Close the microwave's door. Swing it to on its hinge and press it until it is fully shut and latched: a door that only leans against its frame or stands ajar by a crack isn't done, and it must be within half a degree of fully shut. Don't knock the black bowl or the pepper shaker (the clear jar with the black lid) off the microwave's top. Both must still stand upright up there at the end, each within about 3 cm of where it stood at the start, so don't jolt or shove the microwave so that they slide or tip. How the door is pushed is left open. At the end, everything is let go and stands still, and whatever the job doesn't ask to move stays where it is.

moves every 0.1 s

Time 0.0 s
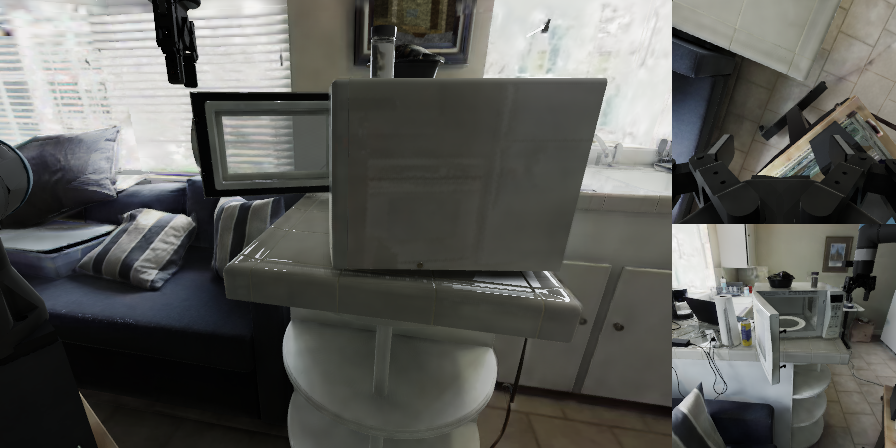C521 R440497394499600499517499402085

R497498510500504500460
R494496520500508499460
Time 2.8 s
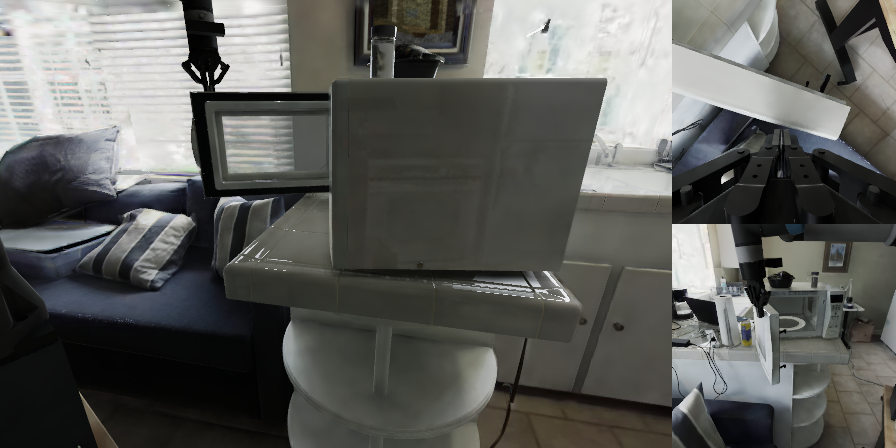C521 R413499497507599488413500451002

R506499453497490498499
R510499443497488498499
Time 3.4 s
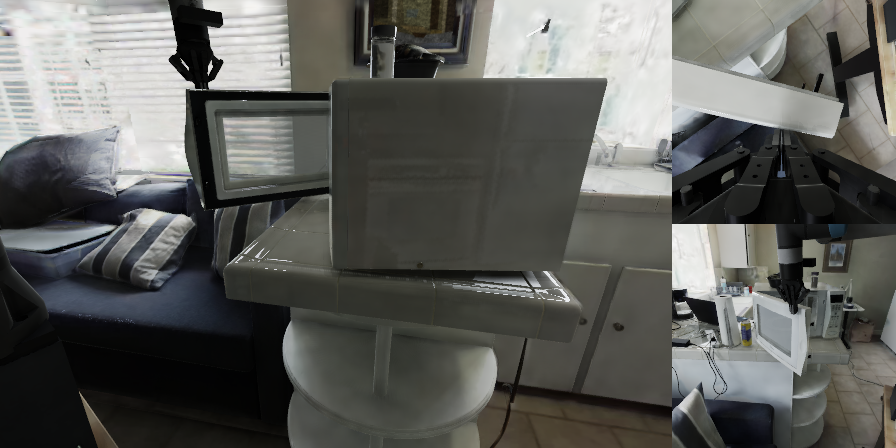C521 R421499465511599488428500431002

R532500438501485501499
R534500440500485500499
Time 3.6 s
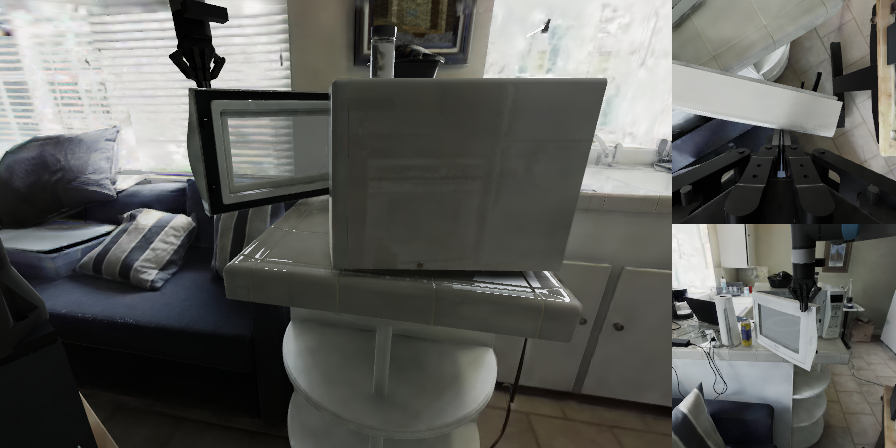C521 R427498455511599490435500424002

R539500443500485500499
R542500445500485501499
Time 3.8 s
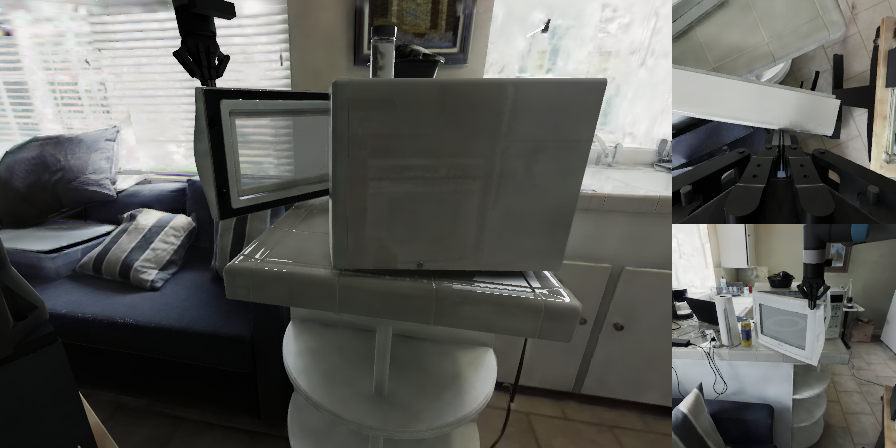C521 R434498445512599491442500418002

R546501448501486501499
R548501450501485501499
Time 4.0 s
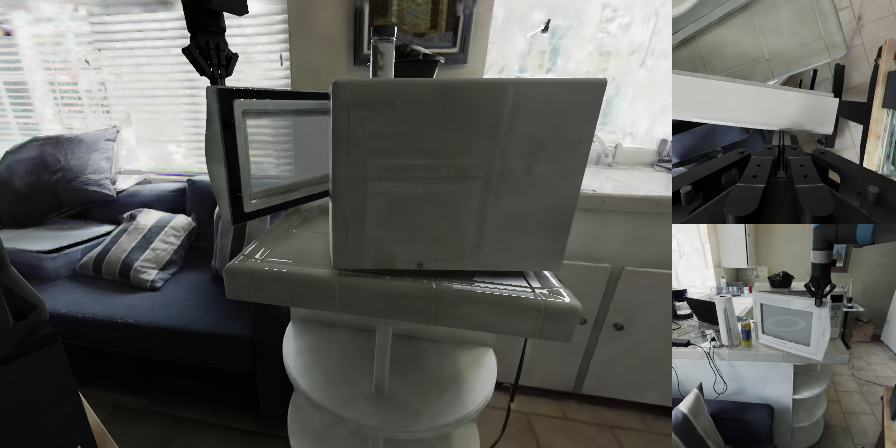C521 R442498435512599493450500414002

R551501455500485501499
R553501458500485501499
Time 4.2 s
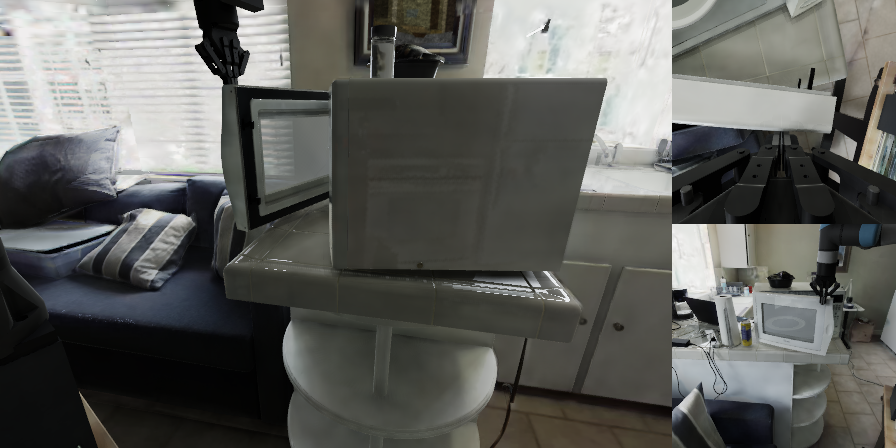C521 R452498427513599494458500409002

R556501463500486501499
R557501465500485501499
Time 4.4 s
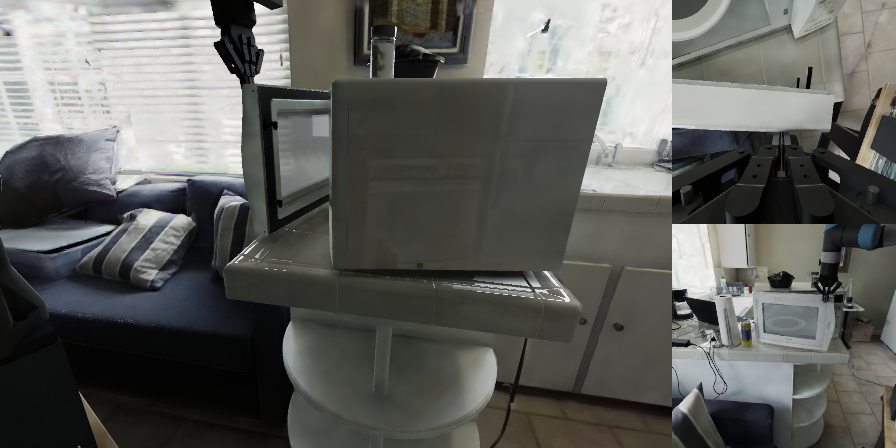C521 R462498421513599496467500406002

R556501472500485502499
R553502476500486501499
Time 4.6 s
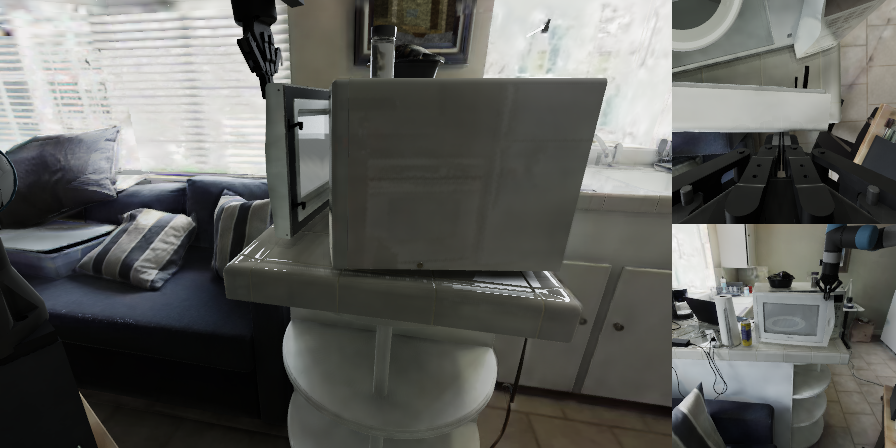C521 R472498416512599497476500403002

R545501484500488501499
R538501488500489500499
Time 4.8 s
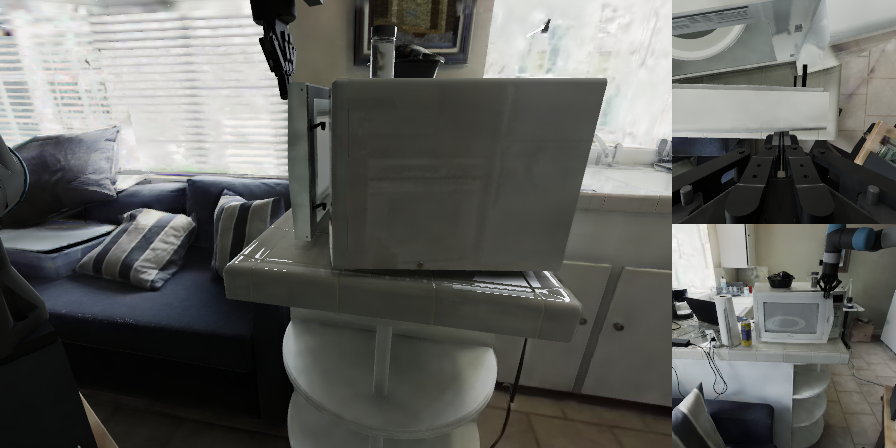C521 R480498413512599498483500401002

R525501494500492501499
R517502495500495500499
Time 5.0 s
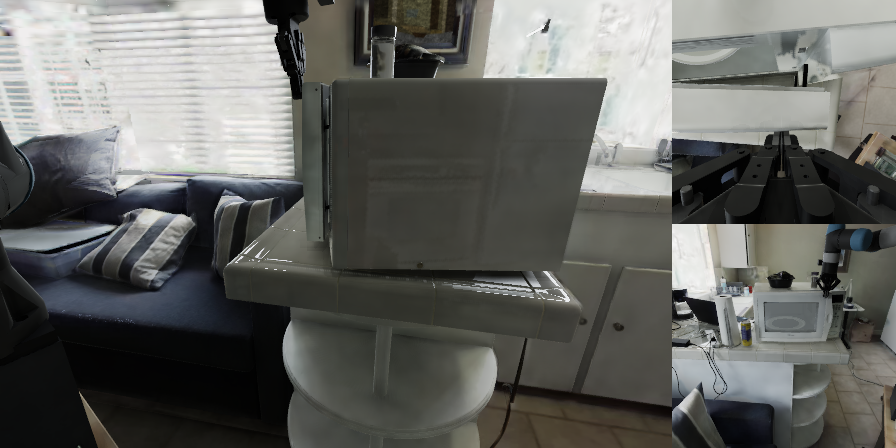C521 R484498412512599498488500401002

R507502498
R503501499
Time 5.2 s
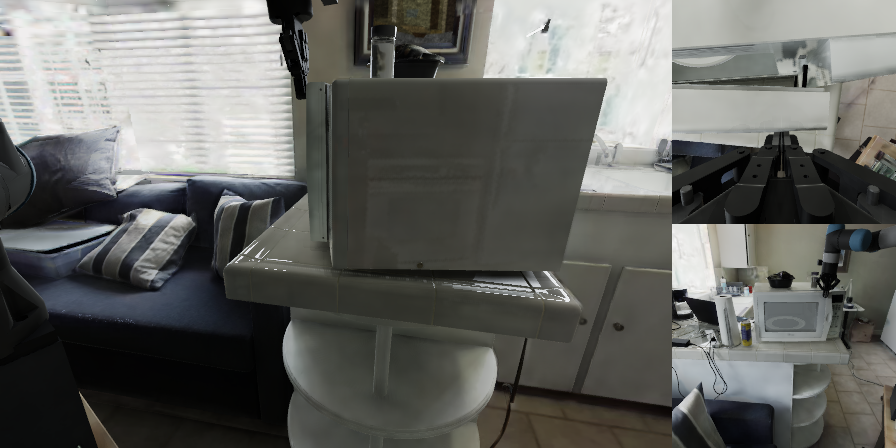C521 R486498411513599498489500401002

hold
hold
R499502500
R499502500
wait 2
R505501499500498501499
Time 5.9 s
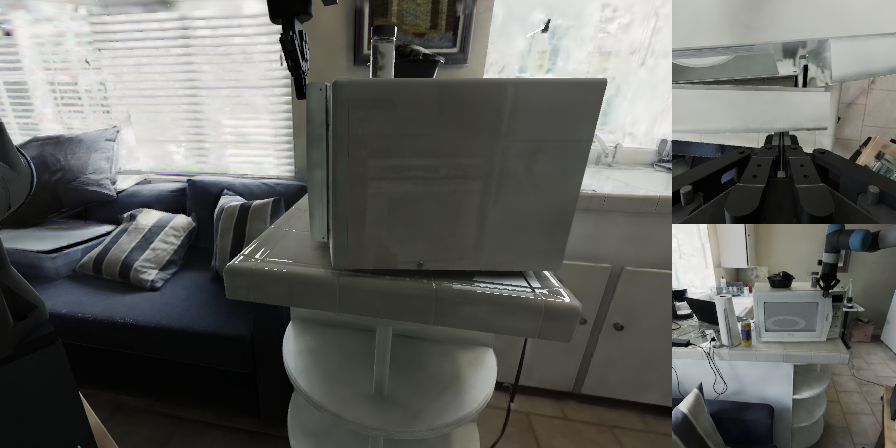C521 R486498411513599498489500401002

R512501499500497501499
R517501498500496500499
